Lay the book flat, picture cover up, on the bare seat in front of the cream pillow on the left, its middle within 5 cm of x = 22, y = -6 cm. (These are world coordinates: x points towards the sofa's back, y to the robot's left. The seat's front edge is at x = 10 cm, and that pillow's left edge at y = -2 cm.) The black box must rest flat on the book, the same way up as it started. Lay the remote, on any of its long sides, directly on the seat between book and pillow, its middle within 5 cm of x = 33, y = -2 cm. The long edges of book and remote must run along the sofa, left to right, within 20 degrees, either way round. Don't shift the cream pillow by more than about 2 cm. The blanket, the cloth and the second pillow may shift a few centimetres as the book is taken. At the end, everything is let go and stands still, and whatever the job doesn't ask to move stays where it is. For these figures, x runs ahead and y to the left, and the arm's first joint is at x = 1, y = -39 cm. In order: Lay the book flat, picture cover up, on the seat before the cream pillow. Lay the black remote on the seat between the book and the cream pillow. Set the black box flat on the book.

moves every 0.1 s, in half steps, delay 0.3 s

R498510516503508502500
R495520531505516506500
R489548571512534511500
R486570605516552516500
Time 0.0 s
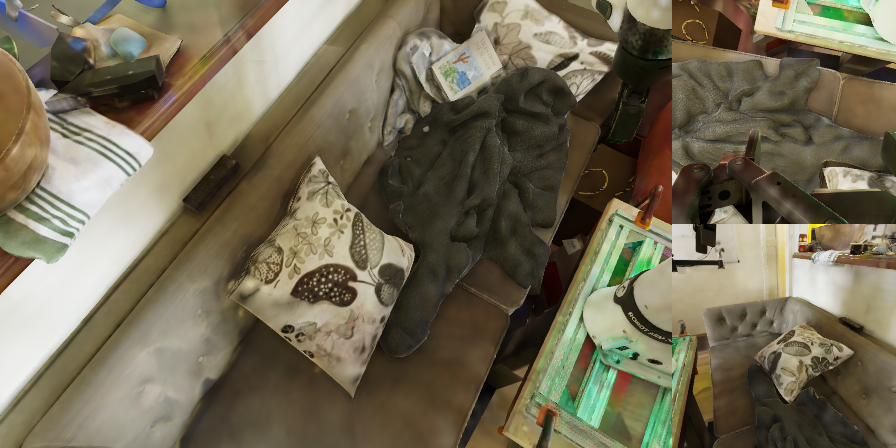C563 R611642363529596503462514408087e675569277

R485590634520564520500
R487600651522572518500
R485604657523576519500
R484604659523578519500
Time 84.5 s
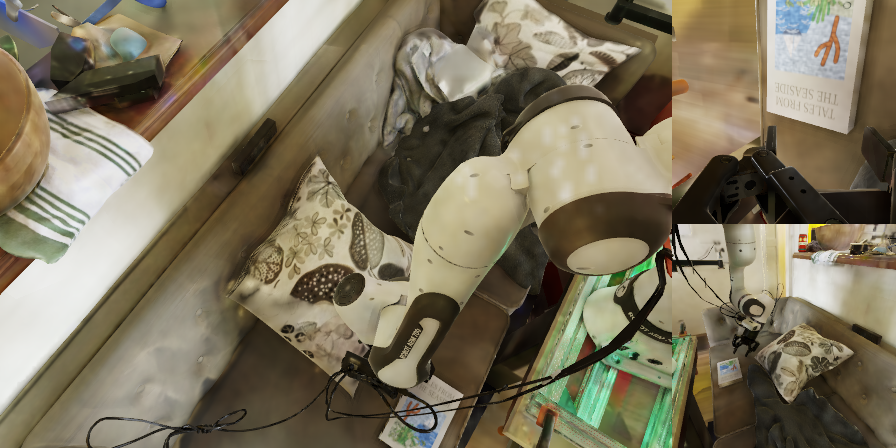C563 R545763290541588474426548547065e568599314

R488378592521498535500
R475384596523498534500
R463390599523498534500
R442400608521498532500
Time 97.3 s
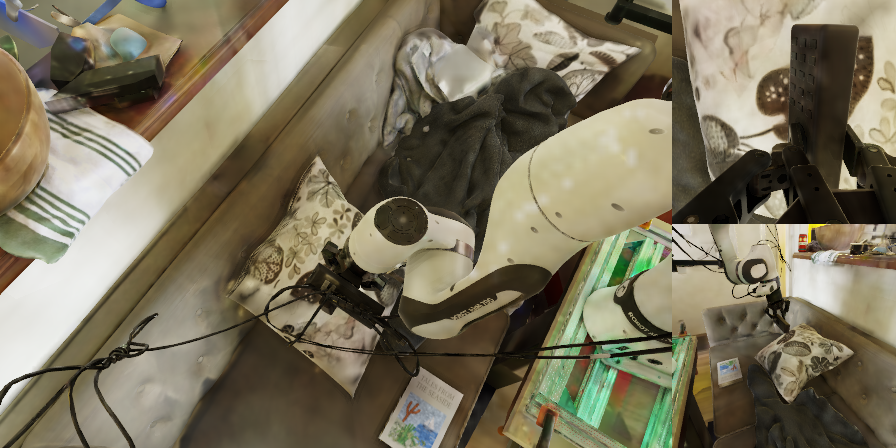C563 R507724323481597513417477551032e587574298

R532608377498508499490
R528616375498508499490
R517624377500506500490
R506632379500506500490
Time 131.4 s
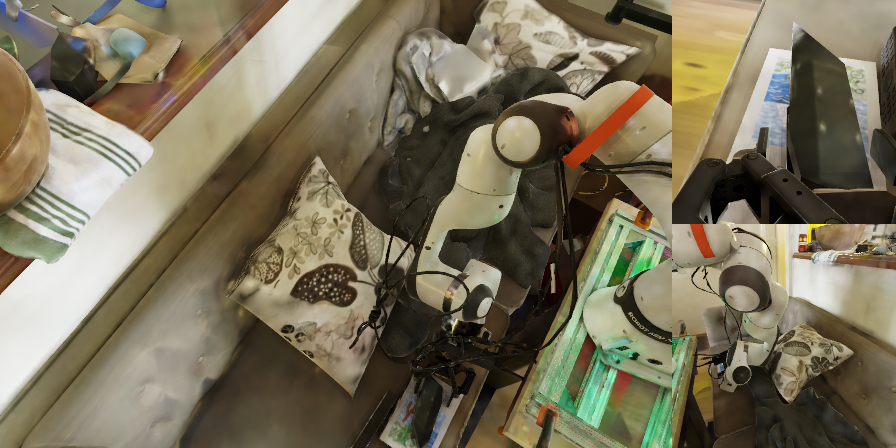C563 R555789273465553423408494538075e587648366

R492388529
R481364540
R475348548
R474344553
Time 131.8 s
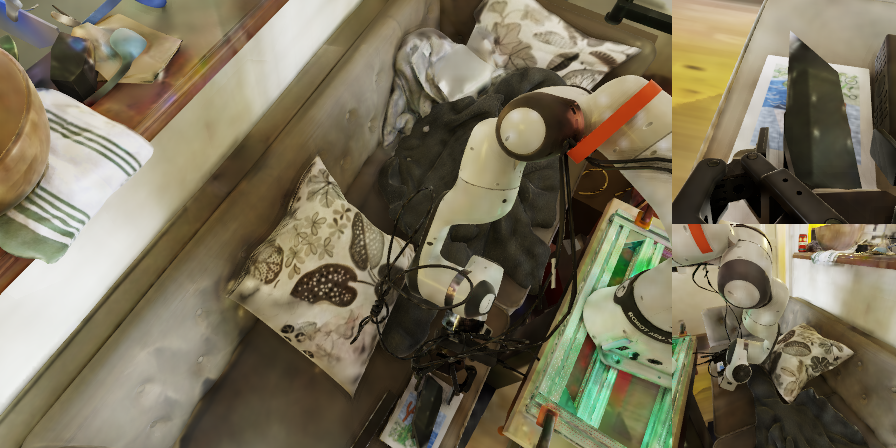C563 R554783275465552423408493538075e588642368

R477344552
R488368541
R496392529
R506426512
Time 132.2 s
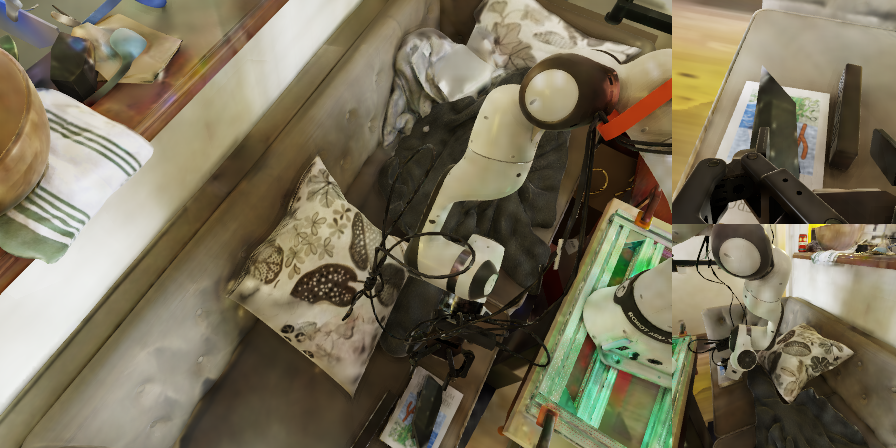C563 R548765282463552423408492539075e590625369

R510452503
R511470495
R508478496
R505480496e496474485
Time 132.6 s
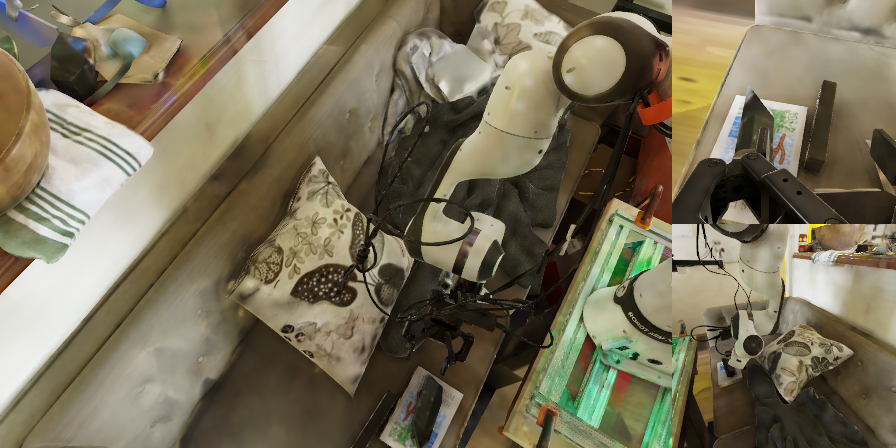C563 R547754287464553424408492538075e592612367

R502480497
R502484501
R503488502
R503494502
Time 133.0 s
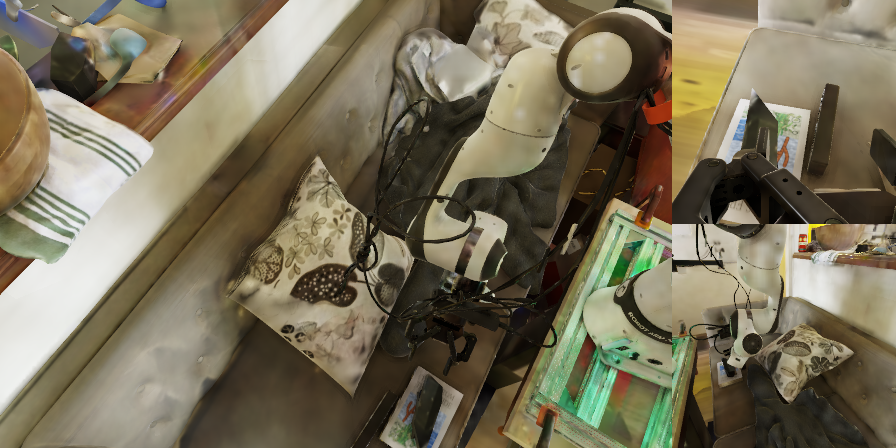C563 R547753286464552423408493538075e593610366

hold
hold
R500504497
R498504499
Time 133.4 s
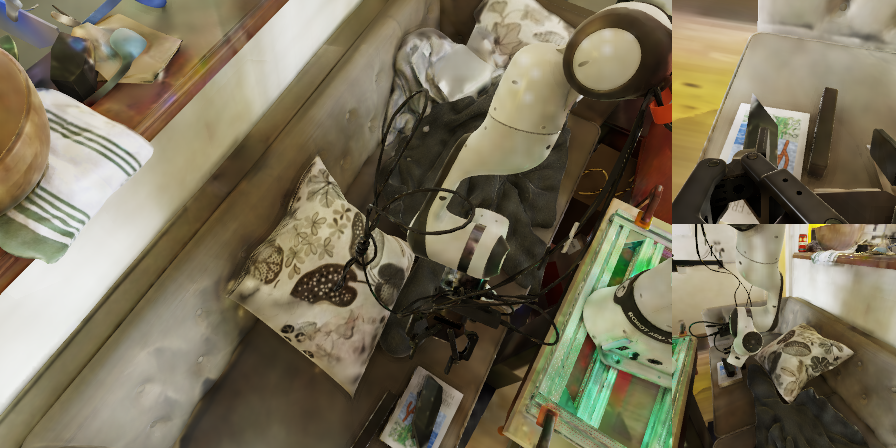C563 R548751286464553423408494538075e593607365

R497504500
R496504502
R496504502
R494502501
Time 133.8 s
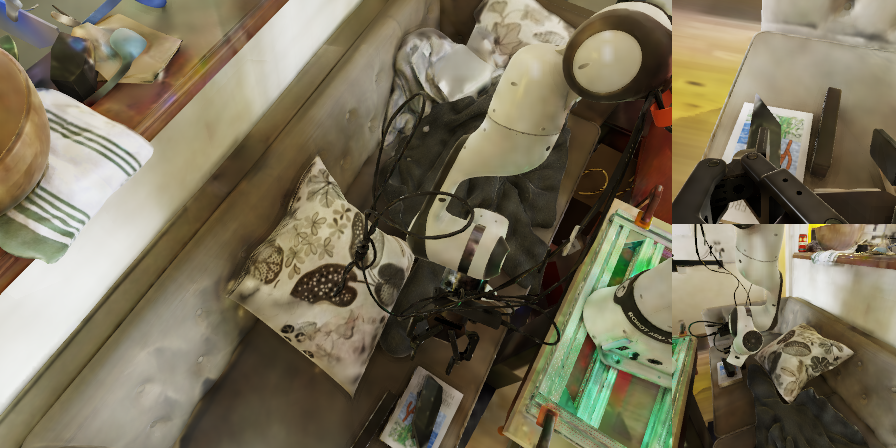C563 R548751286466553423407494537075e592607364

R494502501
R494502501
R494502501
R496502499
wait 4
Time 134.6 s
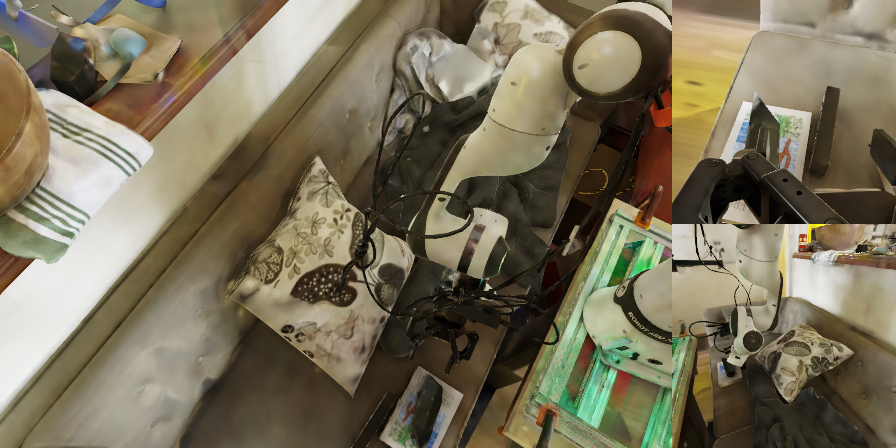C563 R548751286465553423408495538075e592607364

hold
hold
hold
hold
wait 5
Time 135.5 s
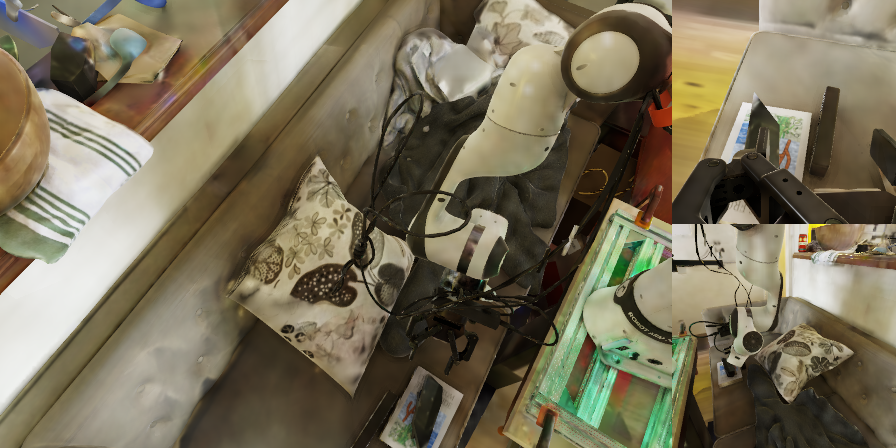C563 R548752286465553423408495538075e592607364

hold
hold
hold
hold
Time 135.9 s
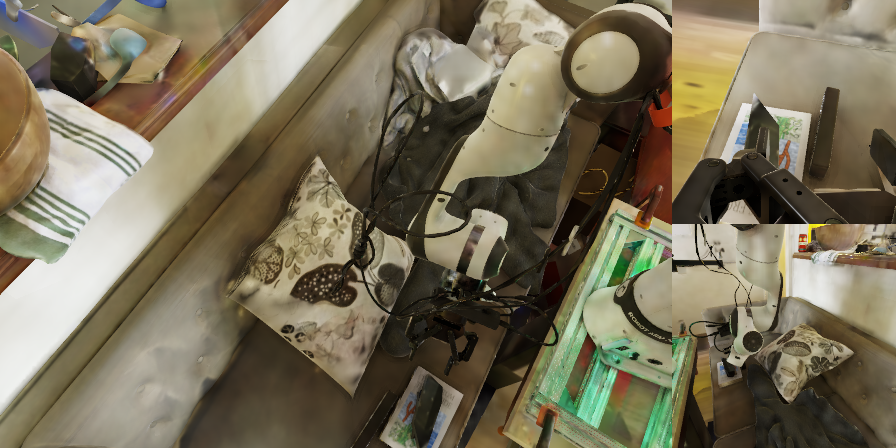C563 R548751286465553423408495538075e592607364

done
